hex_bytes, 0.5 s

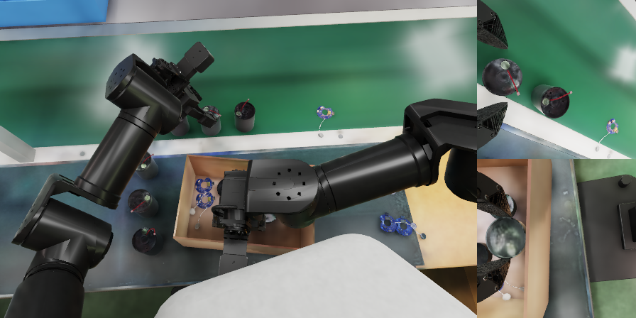R 2 749 135, 0 100 1, -100 0 8, 58. L -84 765 457, 40 87 27, 56 0 -83, 74. Camera 861, 0 93 38, 100 0 0

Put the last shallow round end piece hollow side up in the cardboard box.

80F7FF97A80080080071978A7F58C980080080032A
